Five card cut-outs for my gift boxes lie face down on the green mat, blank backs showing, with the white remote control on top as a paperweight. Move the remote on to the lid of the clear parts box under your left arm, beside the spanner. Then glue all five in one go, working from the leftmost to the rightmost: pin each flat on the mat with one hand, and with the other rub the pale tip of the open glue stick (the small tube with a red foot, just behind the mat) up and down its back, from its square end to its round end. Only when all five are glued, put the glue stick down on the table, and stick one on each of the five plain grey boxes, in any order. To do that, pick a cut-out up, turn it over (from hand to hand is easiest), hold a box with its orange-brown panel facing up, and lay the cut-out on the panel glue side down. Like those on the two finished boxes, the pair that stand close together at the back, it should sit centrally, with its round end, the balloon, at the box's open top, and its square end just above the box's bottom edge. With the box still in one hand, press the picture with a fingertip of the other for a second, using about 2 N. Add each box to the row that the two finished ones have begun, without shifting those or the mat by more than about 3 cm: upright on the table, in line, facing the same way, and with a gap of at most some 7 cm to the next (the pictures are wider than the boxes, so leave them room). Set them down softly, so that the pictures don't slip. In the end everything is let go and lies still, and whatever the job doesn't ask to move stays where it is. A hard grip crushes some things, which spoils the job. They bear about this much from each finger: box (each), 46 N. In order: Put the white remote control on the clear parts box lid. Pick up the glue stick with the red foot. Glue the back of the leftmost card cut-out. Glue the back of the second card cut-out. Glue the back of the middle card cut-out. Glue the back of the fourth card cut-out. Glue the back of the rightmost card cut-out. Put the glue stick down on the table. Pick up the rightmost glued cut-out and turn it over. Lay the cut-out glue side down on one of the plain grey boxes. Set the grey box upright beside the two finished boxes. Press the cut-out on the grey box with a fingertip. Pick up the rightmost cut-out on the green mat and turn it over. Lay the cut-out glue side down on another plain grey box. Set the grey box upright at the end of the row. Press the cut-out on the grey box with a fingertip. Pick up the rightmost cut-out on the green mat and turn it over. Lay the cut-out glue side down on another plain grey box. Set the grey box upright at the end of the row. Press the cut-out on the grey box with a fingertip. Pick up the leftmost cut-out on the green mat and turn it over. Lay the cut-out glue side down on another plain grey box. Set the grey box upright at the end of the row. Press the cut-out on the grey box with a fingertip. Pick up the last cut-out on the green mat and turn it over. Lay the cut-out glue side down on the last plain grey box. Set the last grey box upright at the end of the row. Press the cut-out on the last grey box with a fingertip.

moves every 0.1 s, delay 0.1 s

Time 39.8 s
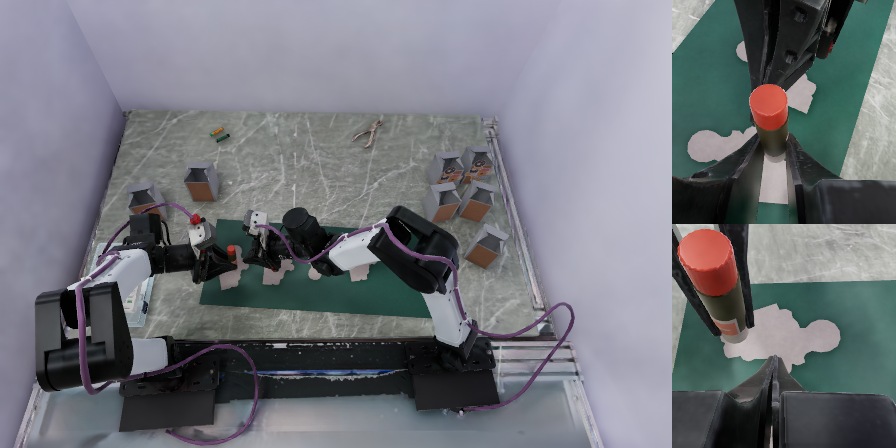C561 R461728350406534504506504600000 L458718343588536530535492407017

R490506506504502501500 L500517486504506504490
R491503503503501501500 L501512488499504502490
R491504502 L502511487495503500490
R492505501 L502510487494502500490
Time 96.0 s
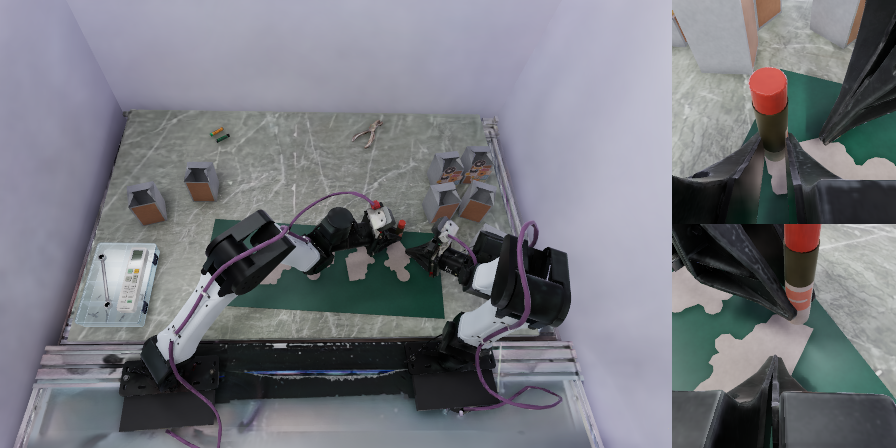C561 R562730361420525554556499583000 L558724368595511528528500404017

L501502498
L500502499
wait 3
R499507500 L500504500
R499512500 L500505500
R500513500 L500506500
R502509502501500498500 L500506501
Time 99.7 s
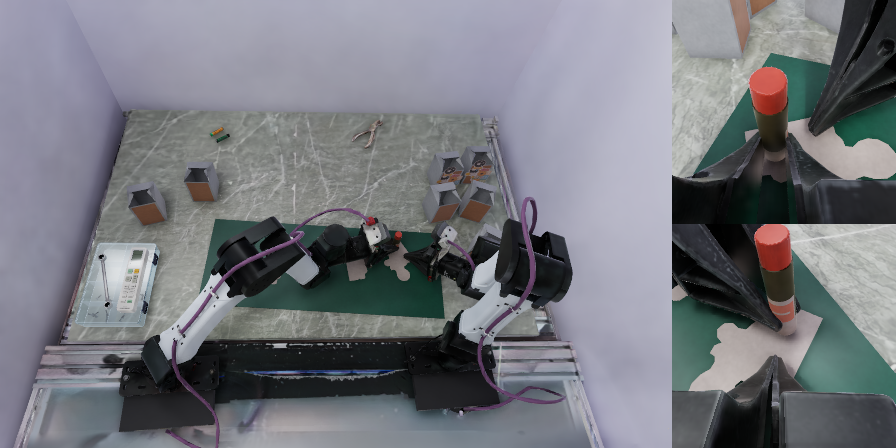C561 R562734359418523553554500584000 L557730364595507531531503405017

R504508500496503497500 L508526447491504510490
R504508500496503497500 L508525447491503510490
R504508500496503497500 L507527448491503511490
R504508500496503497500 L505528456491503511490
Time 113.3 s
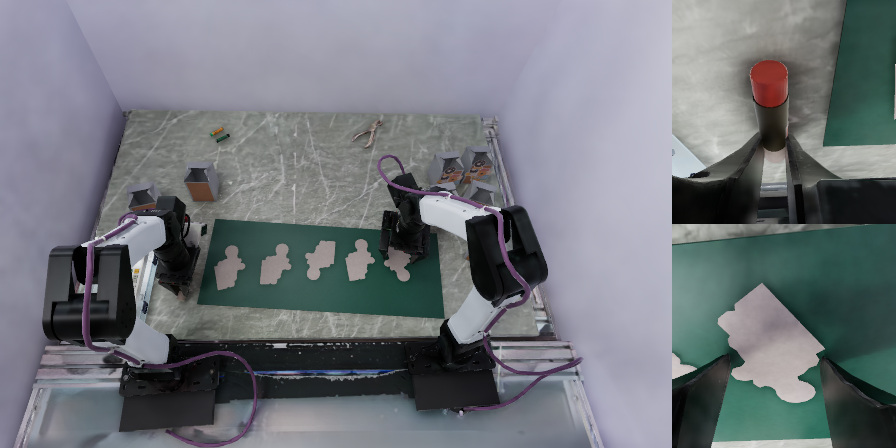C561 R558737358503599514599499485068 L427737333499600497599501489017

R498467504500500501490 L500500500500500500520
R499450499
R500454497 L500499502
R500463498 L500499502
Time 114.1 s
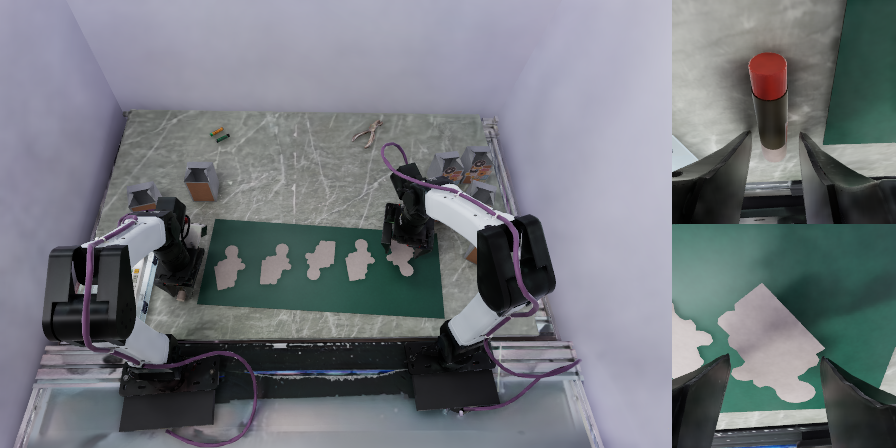C561 R558727358502599515599500486068 L427737332499600496599500489037

R459461517532480523490 L511460503496496496540
R452457524537476526490 L520457502492492492540
R448455527541474528490 L539458502484486485538
R445451530543472529490 L556460502477482478512
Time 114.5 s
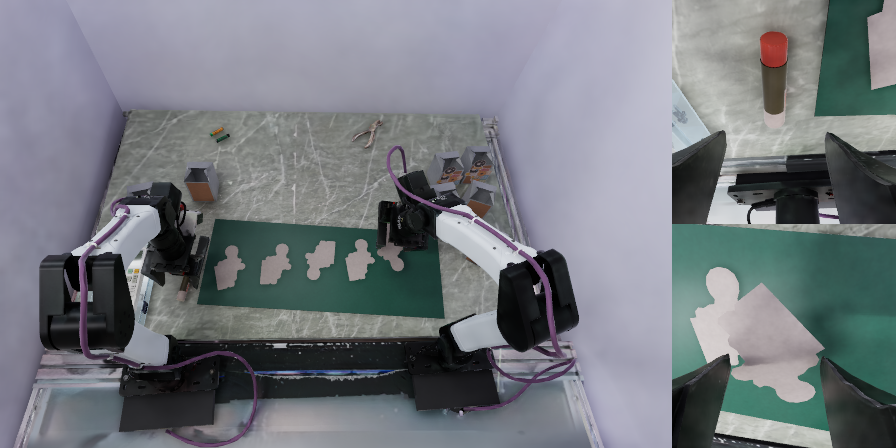C561 R549721359482591538598518504068 L428726335501600496600499494077

R443448531545471530490 L571463507471477472508
R441443532547471531490 L579463511467473469500
R440438531549470532490 L581460518467471468500
R439433529551470532490 L583458523467471467500
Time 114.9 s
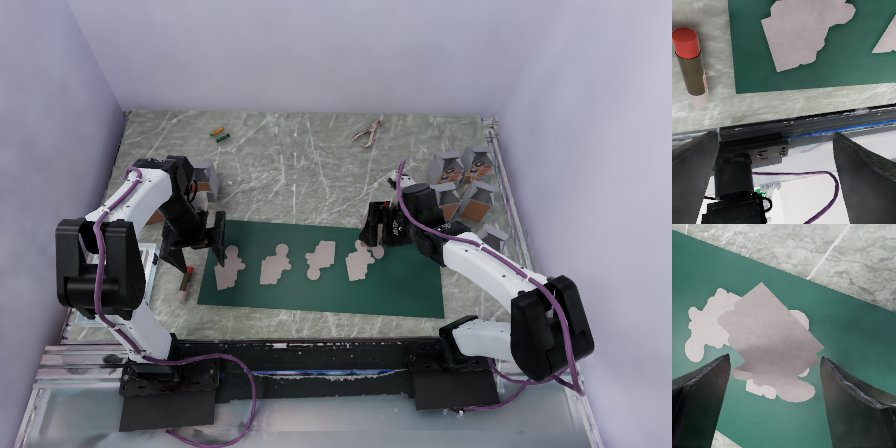C561 R537716365452567557587535533068 L444717343525595479596478515086

R442429527550471531490 L582457527468472468500
R446431523548473529490 L582456531469473469500
R457435517542477524490 L581456535470474470500
R466439512537481521490 L580455538470475470500
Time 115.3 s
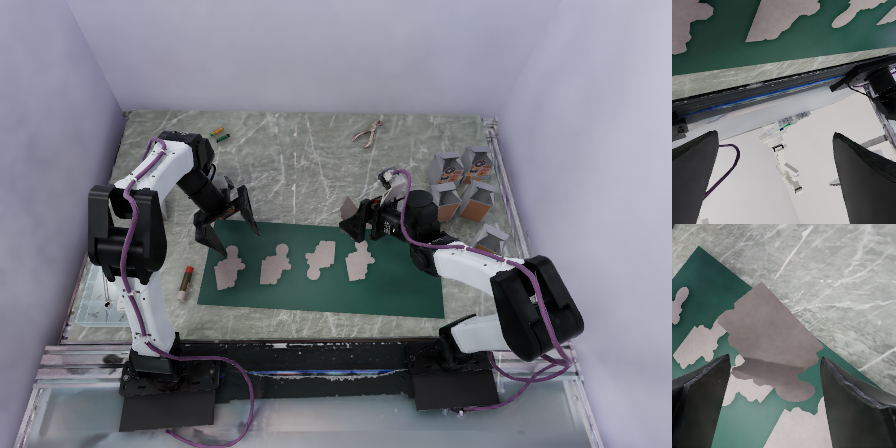C561 R523710372427532560568539562068 L465709354554578468581461544086

R477445506530487515490 L578456541471476471500
R485454503523491511490 L576457543471477472500
R491464499516493507490 L572461540474479475500
R493471499512495505490 L568465537477481477500
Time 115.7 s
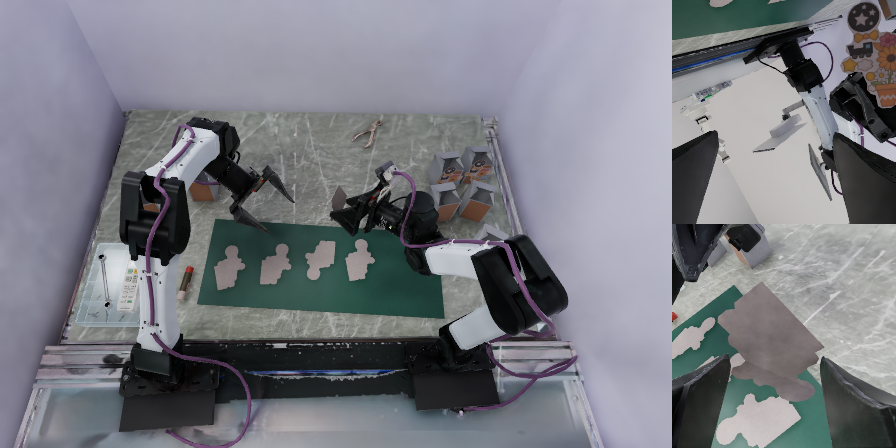C561 R517702375418511557557532576068 L486701367576556467561457567086

R495478499509495503490 L557473529482485481500
R495480499508496503504 L548479523486489483500
R496482499507497502490 L535486516491493487500
R497485501506498502493 L525492509493496490500
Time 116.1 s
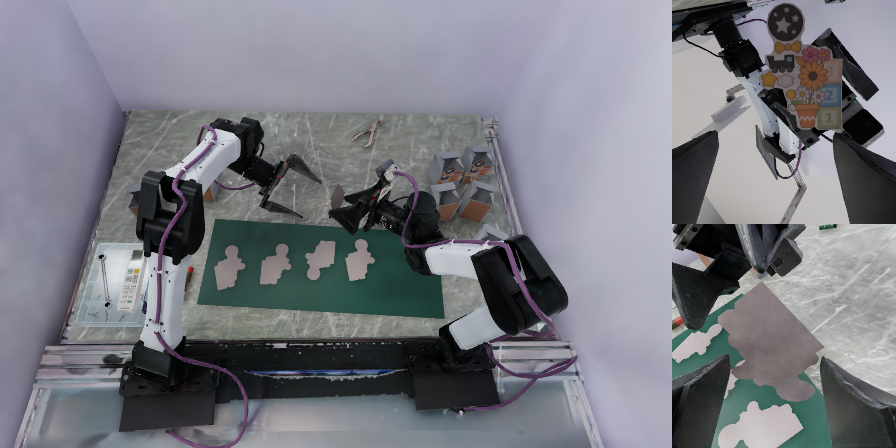C561 R516699374417507555554531578068 L500696374586543471546460579086

R498488502504499501493 L516495504494498492500
R499489502504500501493 L510495501495500493500
R499491502 L508493500496500493500
R500493502 L506494498497501493500
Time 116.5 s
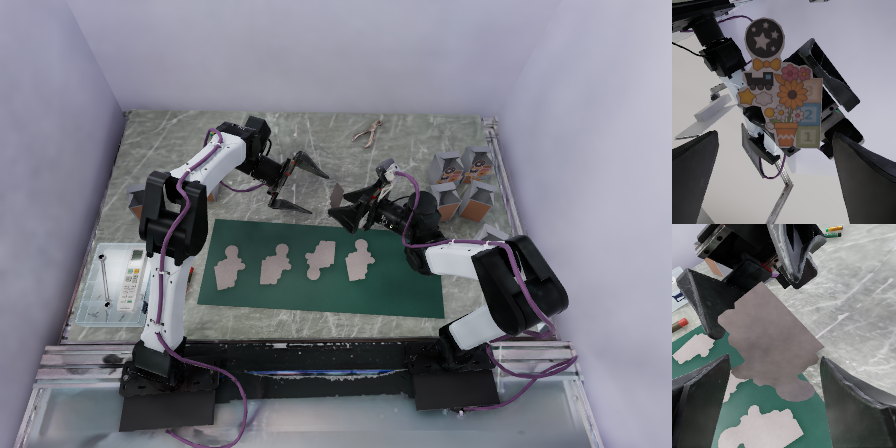C561 R516697374416504553552529580068 L505695376588540474542462583086

R500496502 L506494498497501493500
R500500502 L506494497497502493500
R500501502 L505494497497502494500
R500502501 L504497497497501496500
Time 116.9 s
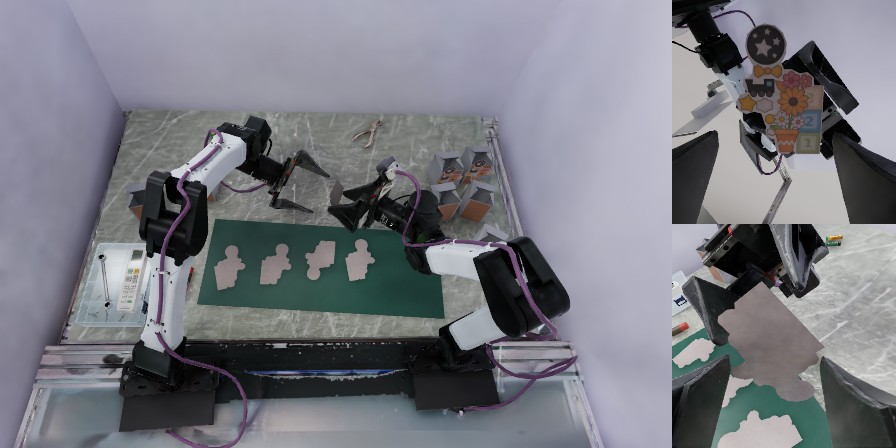C561 R515695374416502553552527581068 L506694376589537474540462583086

R500502501 L502499499498501498500
R501502501
R501502501
R501502501
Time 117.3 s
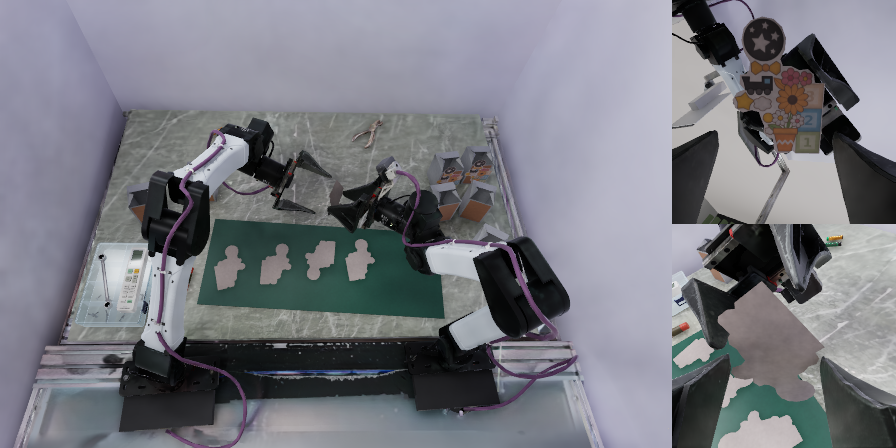C561 R515695374415502553552527581068 L507694376590533472540462584086

R501502501 L500498501
R501502501 L500497501
R501502501 L500498500
R501502501
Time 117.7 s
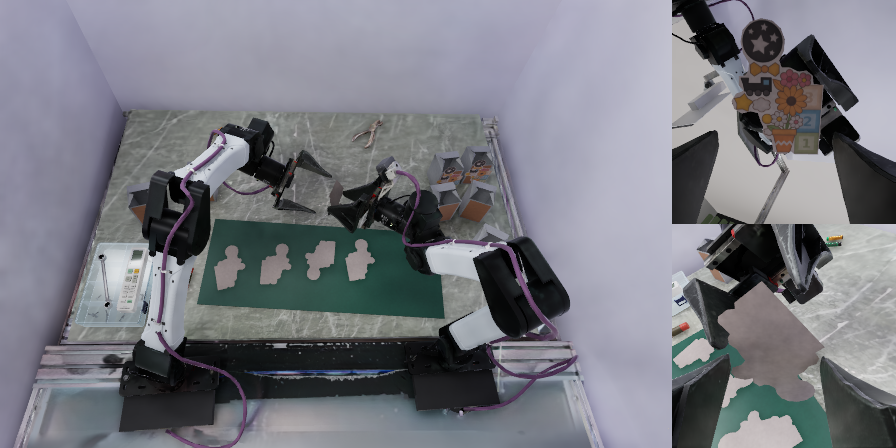C561 R515695374415502553552527581068 L507694376590533472540462584086

R501502501
R501502501
R500502500
hold
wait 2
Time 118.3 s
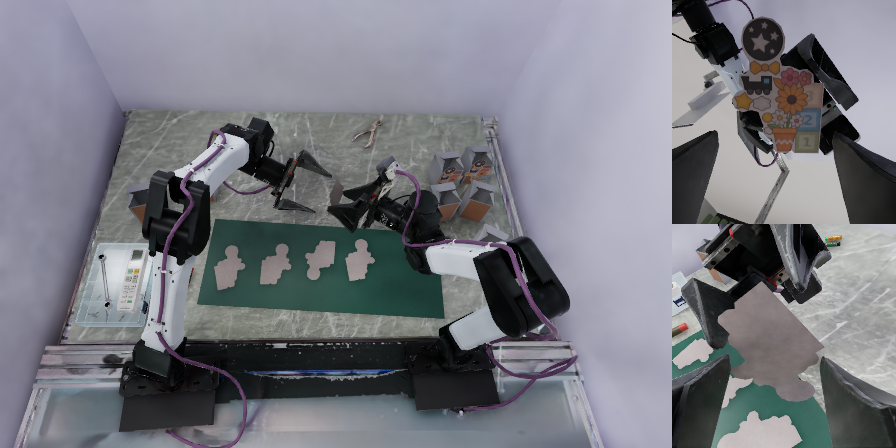C561 R515695374416502554552527581068 L507694376590533472540462584086

hold
L503502499
L507503498
L512505497
L514506497501501501500
L513505498
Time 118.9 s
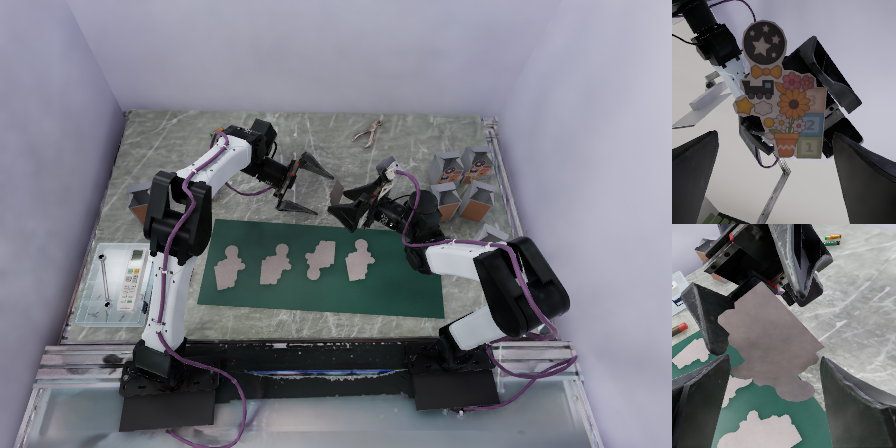C561 R515695374416502554552527581068 L509695375590533471541462583086

L510503500
L508504501
L507505501
L507504500
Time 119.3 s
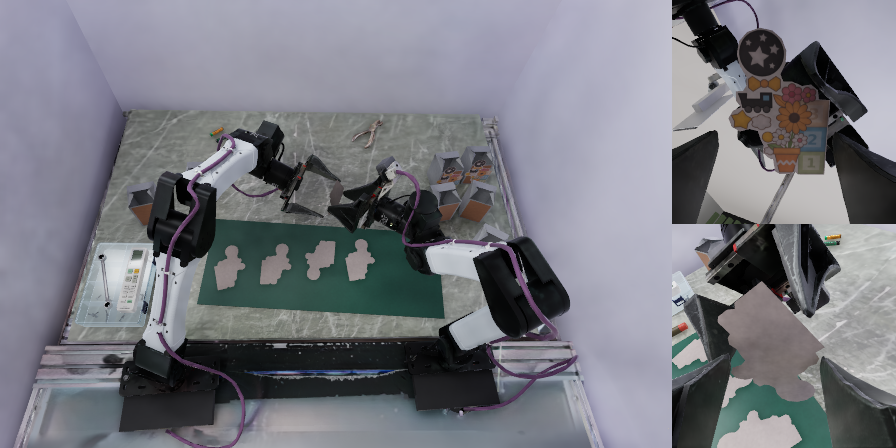C561 R515695374416502554553527581068 L512695374590533470542461582086

L507503500
L507502500
L505501501
L503499501
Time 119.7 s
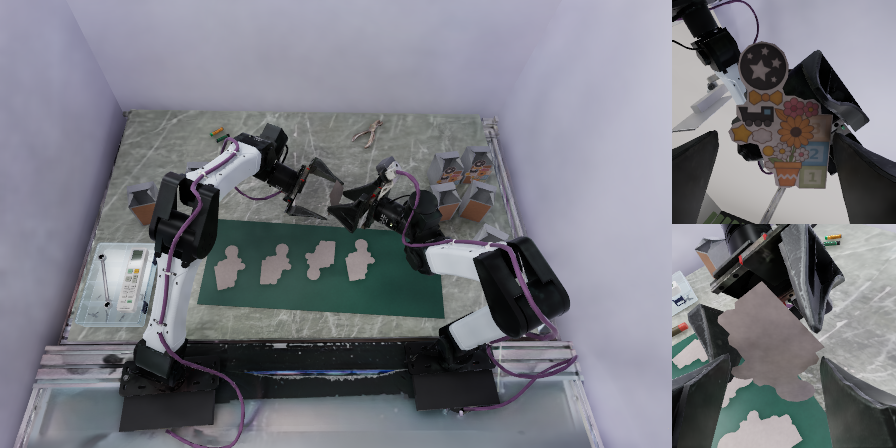C561 R515695374416502554552527581068 L514697374589533469542462582086

L501498502
L500498502
L500498501
L500498501
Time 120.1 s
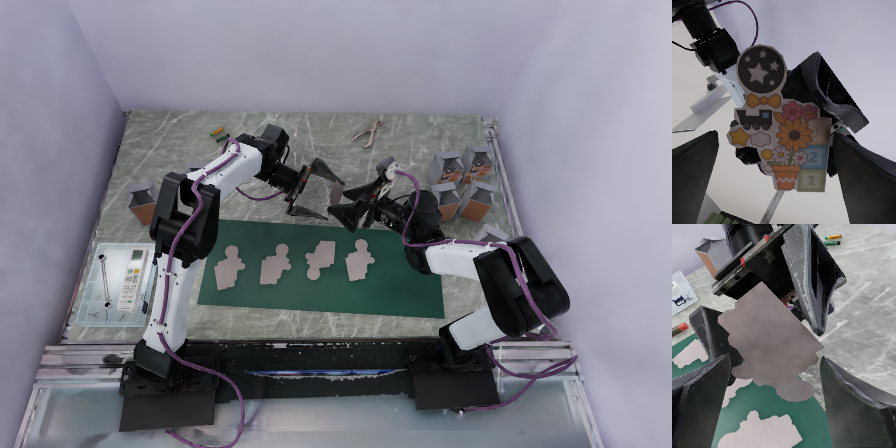C561 R515695374416502554552527581068 L514697374589533470542462583086

L500498501
L500497501
L500495500
L500495500
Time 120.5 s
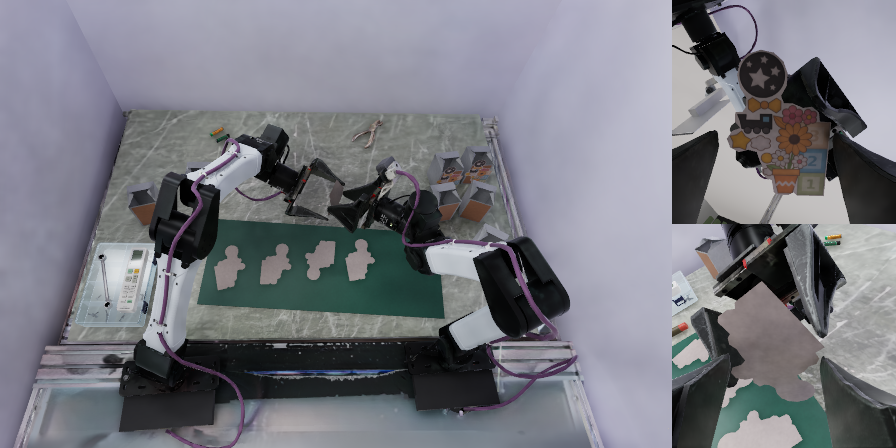C561 R515695374416502554552527581068 L514698374589534471542463583086

L500498499
hold
hold
hold
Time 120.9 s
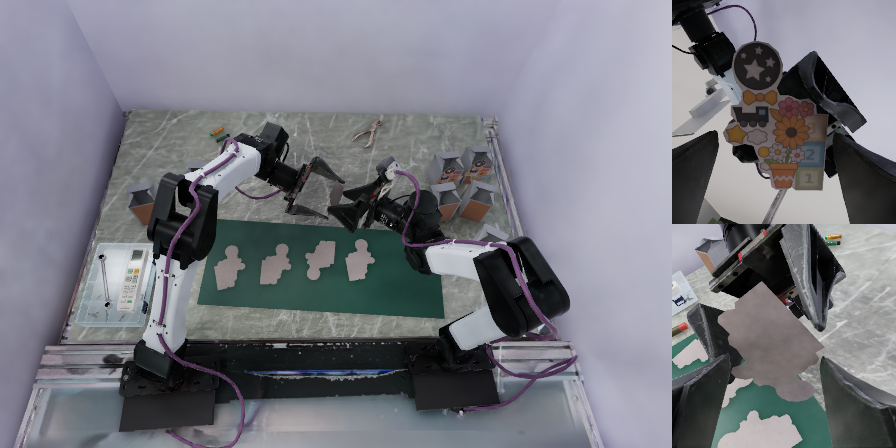C561 R515695374416502554552527581068 L514697374589534471541461583086

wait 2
L500501500499500500480
L500501500499500500480
L500501500499500500485
L500501500499500500494
